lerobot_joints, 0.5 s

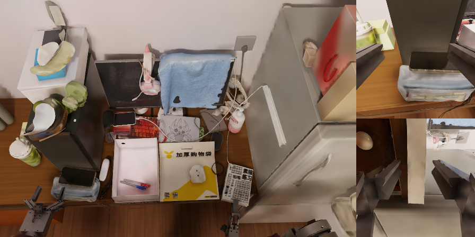R joints -97 100 9 -47 -85 110 40, 266 -303 16, 98 -22 0, 1 0 100, 45. L joints 143 106 -89 -124 73 2 -65, 321 459 185, 93 -6 -35, -8 -100 -5, 83. Camera -24 -15 1322, 49 -3 -87, -4 -100 1
{"right_j1.pos": -96.5, "right_j2.pos": 100.3, "right_j3.pos": 9.3, "right_j4.pos": -47.1, "right_j5.pos": -84.9, "right_j6.pos": 109.5, "right_j7.pos": 40.3, "right_grip.pos": 55, "left_j1.pos": 143.3, "left_j2.pos": 106.2, "left_j3.pos": -89.4, "left_j4.pos": -124.5, "left_j5.pos": 72.9, "left_j6.pos": 1.9, "left_j7.pos": -64.5, "left_grip.pos": 100}

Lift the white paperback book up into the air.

{"right_j1.pos": -94.4, "right_j2.pos": 98.0, "right_j3.pos": 9.8, "right_j4.pos": -49.8, "right_j5.pos": -83.7, "right_j6.pos": 108.0, "right_j7.pos": 39.4, "right_grip.pos": 1, "left_j1.pos": 143.3, "left_j2.pos": 106.2, "left_j3.pos": -89.4, "left_j4.pos": -124.5, "left_j5.pos": 72.9, "left_j6.pos": 1.9, "left_j7.pos": -64.5, "left_grip.pos": 100}
